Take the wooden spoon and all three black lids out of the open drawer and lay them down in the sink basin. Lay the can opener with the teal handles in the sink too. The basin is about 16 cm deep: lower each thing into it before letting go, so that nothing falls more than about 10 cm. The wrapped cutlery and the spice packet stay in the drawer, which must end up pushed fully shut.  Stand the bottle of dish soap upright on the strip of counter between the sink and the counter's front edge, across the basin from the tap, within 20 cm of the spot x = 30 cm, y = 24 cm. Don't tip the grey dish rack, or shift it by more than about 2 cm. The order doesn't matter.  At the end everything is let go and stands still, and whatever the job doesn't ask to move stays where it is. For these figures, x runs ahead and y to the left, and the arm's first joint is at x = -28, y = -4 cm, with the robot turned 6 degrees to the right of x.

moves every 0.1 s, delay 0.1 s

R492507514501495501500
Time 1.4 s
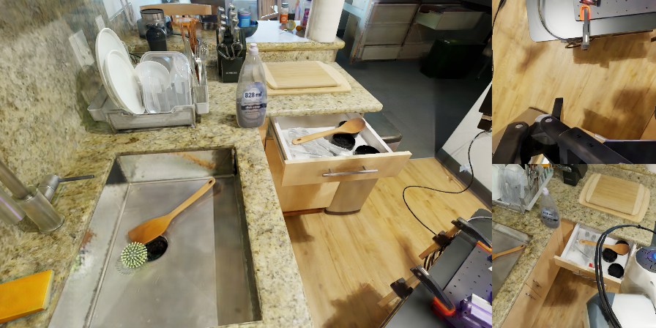C543 R640574362517598489415509449089e676479264

R484514528503489502500
R473524549504481503491
R466532563505475503491
R461537574505472502488
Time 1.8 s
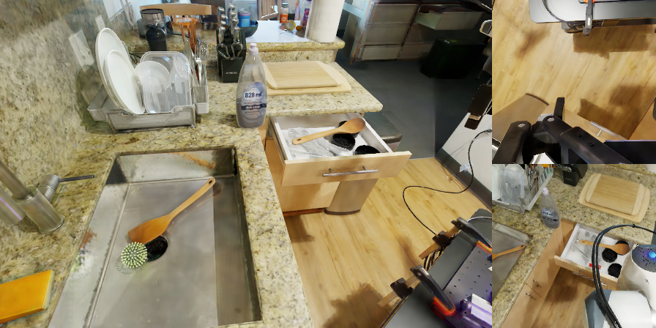C543 R635577369515599495420509441083e674478268

R459539580505471502495
R458539583505470502491
R459539585505470502495
R459538586505470502490
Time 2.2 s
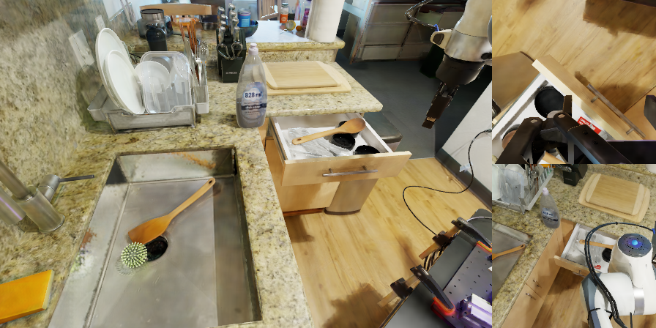C543 R623588389511599506439511422071e664475286

R458538586506470502494
R455538585506470503491
R454539585506470504495
R453539585506470504489
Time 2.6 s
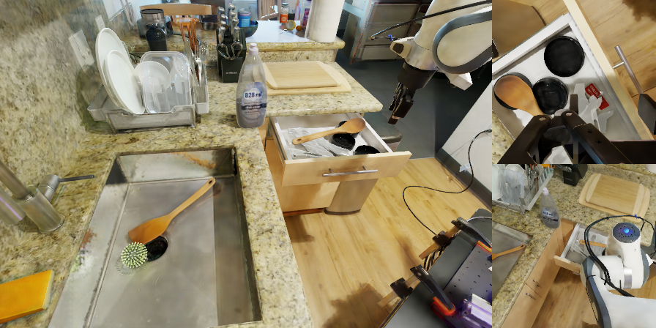C543 R610600414503599516467516407058e650479308

R454540586506470504494
R455543585507470504489
R456546585507469504495
R463552572507472504492
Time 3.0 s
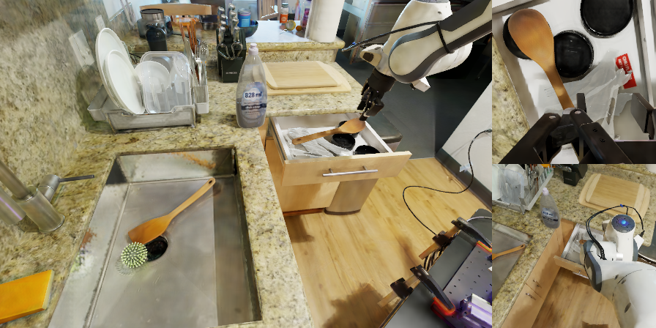C543 R599609432495598521491521403048e641487324

R470556560506474505500
R480542541505482504500
R487524527503489503500
R491507518502495503500
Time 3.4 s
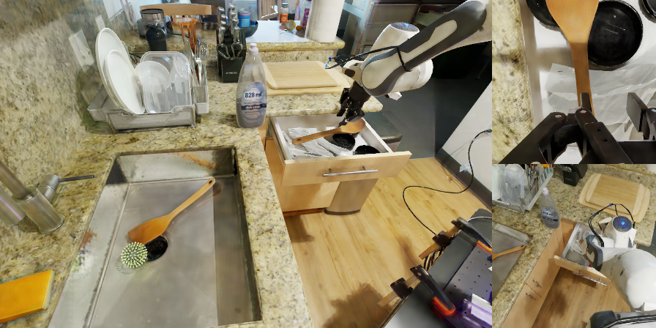C543 R592625445488596524513525404042e637498340

R492496512502497503500
R493493510502498502500
R495494508
R497497505
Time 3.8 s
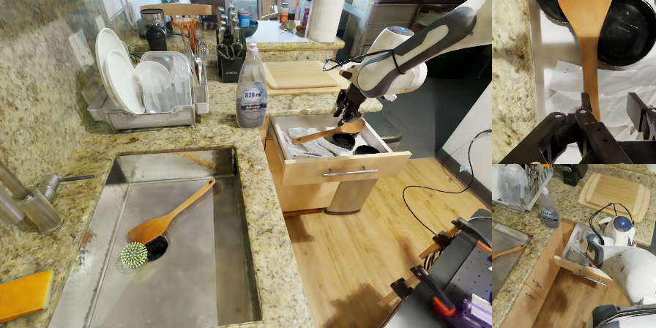C543 R591626448486596525516527405042e637501342

R499499503
hold
R500502501
R500502500
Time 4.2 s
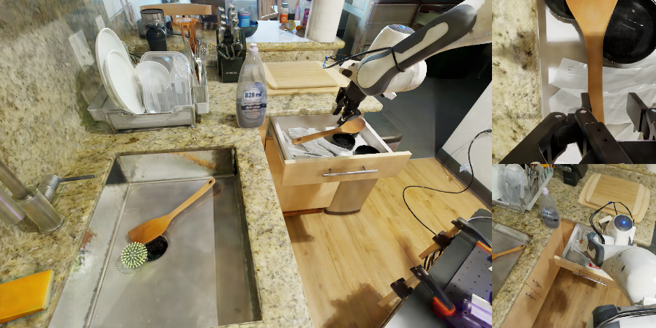C543 R590625449485596525516527405042e637501342

hold
hold
hold
hold
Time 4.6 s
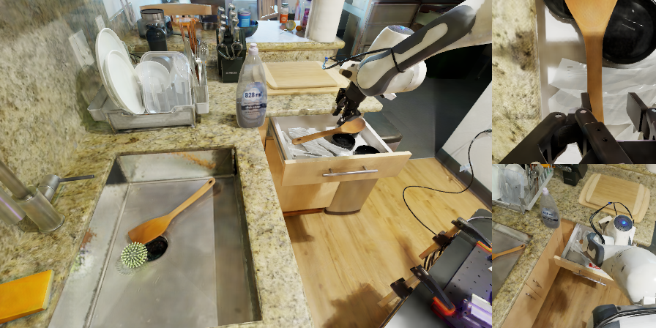C543 R590625449485596525516527405042e637501343

hold
R498516505
R495533510502500501500
R493550516
R491562519503499501500
R491559520
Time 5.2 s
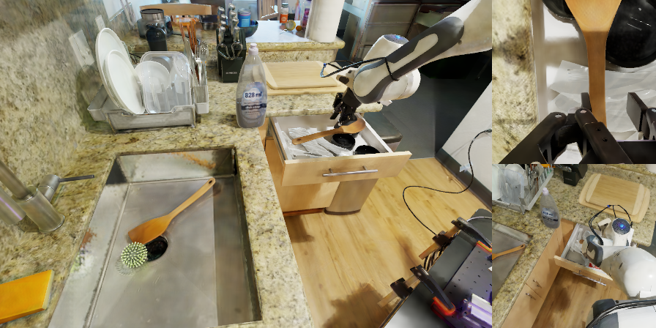C543 R589633451485595527516529406042e635506346

R491551519
R492538517
R493526515
R495514512
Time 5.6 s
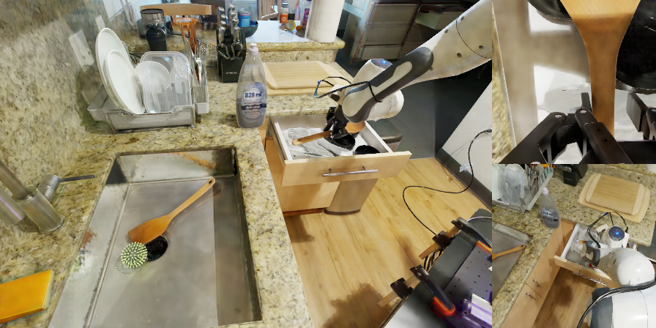C543 R587649454484595527516530406042e633517353

R496505508
R497501505
R498501502
R499501501500499499460
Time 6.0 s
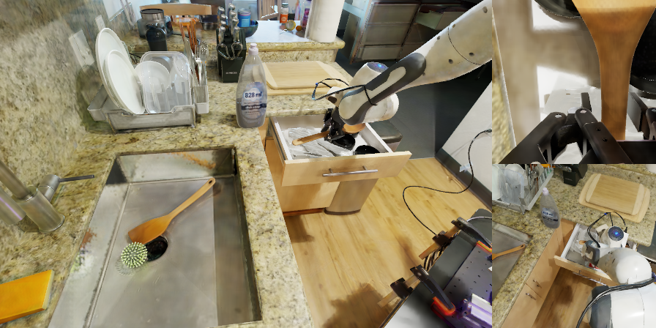C543 R586651457484595528516531406042e632521355

R500501500500499499460
R500501500500499499461
R500500500500499499471
R500500500500499499475
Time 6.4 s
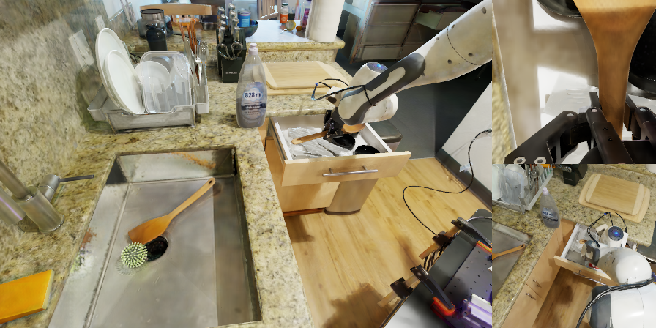C543 R586651457484594528516531406025e632521355

R500500499500500499475
R501500499500500500475
hold
hold
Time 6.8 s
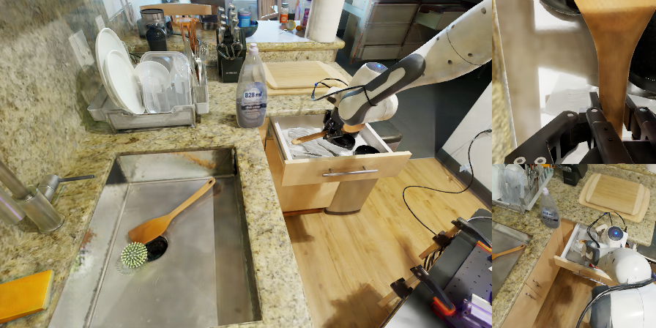C543 R586651457484594529517531407025e632521355

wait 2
R501490494
R502481489
R501471484
R501461479
R497448471499503500490
R494440465499505500490
R490430457498506499490
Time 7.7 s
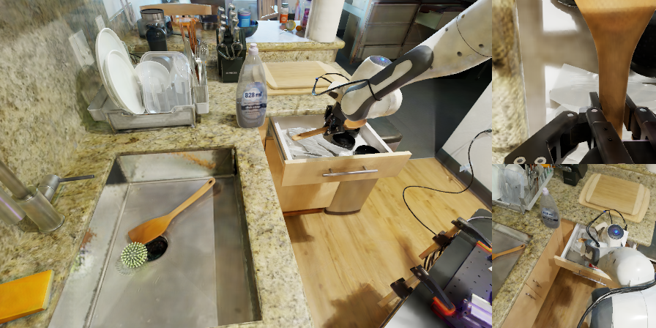C543 R584643455483594530517532407025e633515352

R488424450498507498490
R489425450498507498490
R492428451498508498490
R500450461497506499490
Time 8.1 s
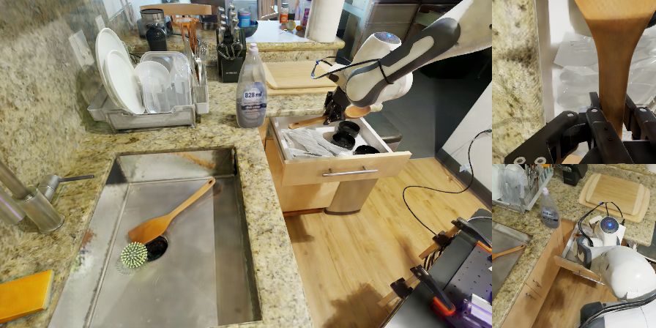C543 R577622445484594531513533406025e632501340

R507470471498505499490
R512487481498504499490
R512496487498504498490
R509498489498503499490
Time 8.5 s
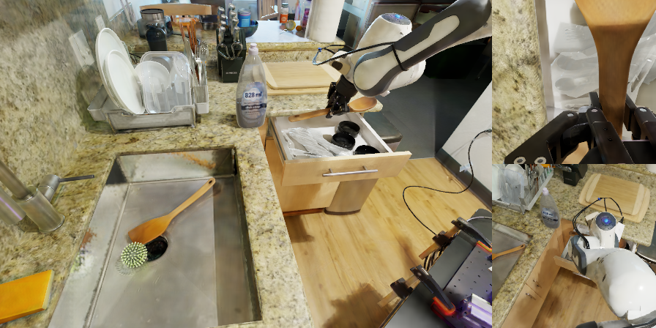C543 R576615441485594530511532406025e633495334

R506496490499503499490
R503494491
R502493493
R501494495
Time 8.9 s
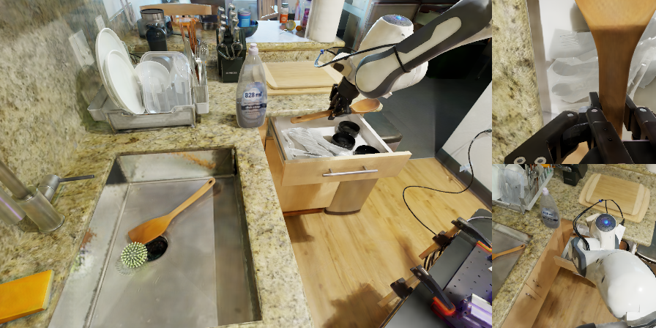C543 R578615439486594530509531405025e633494332

R502497498
hold
R501502501
R500503502
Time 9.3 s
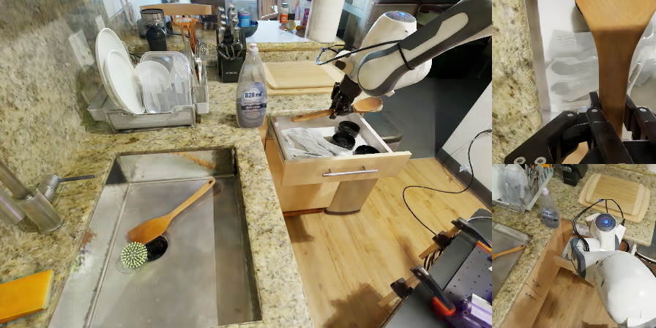C543 R579614438487595530508531405025e633493331

R499502502
R498501502
R498501503
R498501503
R498501503
R498501503
R485501489499500501490
R472500476
R453500457497500502490
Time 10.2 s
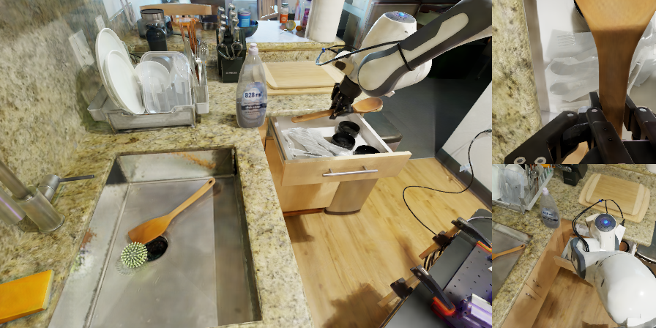C543 R577614436486595529508531405025e632493330

R441499441496501502490
R436497430495501502490
R438494426495501502490
R441492426495501502490
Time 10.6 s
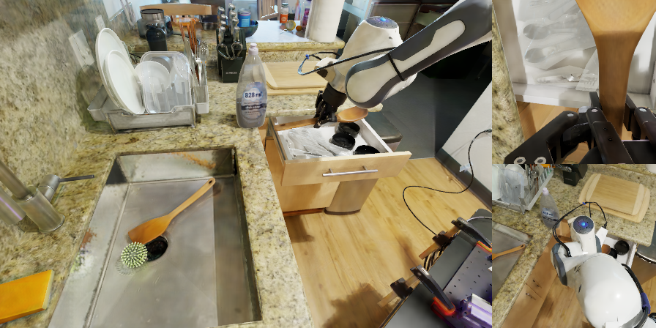C543 R559615422485595526508528404025e628493326

R443491427496502502490
R444492429496502502490
R444493429495502502490
R443493429495502502490
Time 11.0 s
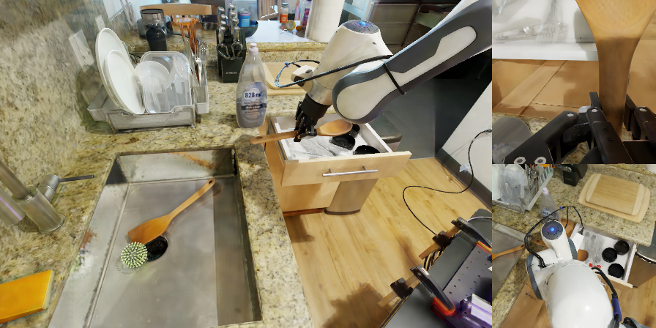C543 R539614401482596522506524403025e623491319

R442493431495502502490
R440493434496502501490
R438493435496502501490
R436495437496502501490
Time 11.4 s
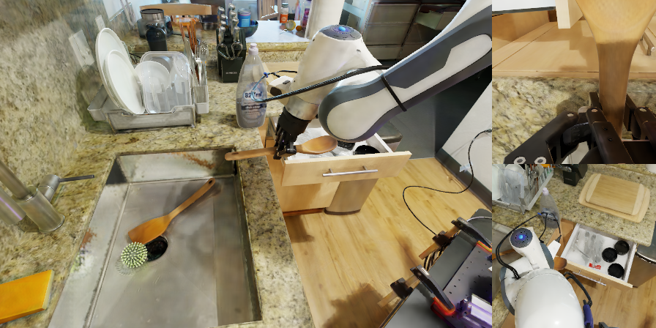C543 R521612378480596518505519402025e619491313

R433498438496502502490
R432501439496502502490
R430503440496502502490
R429504440496502501490
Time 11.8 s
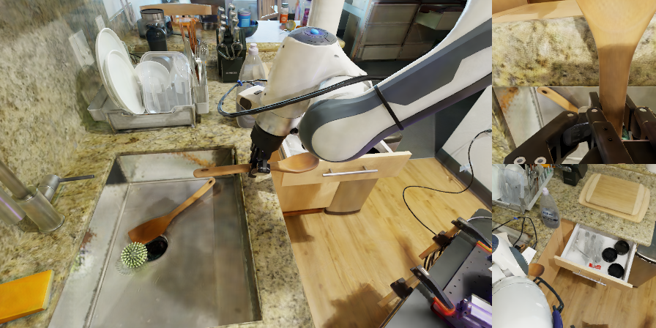C543 R502610357478596514503515401025e613494308

R428503440496502501490
R427503440496502501490
R426503439496501502490
R425503439496501502490
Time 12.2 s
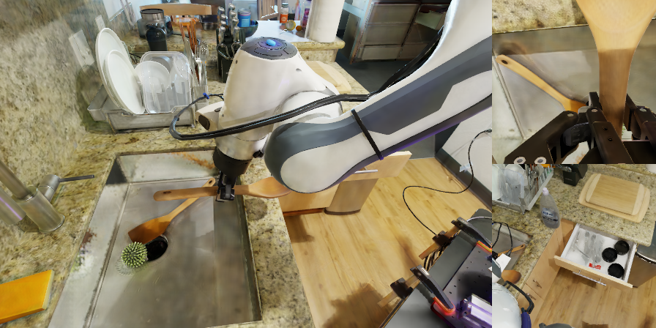C543 R483609337476597511502511401025e604500304

R424504439496502502490
R425513441495502502490
R425523442495502502490
R441551458495502503490
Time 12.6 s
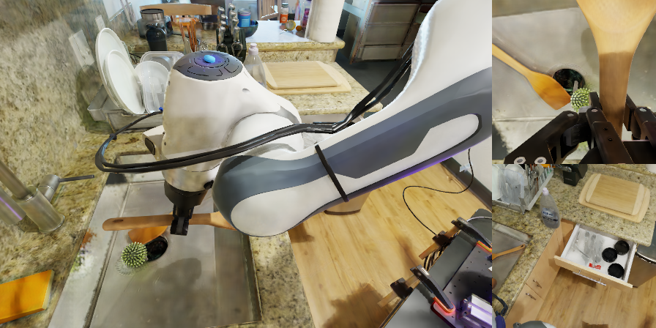C543 R464609317474596507500507400025e594511299

R455575473495502503490
R473594490495502502490
R482600500496501503490
R487594503497501504490
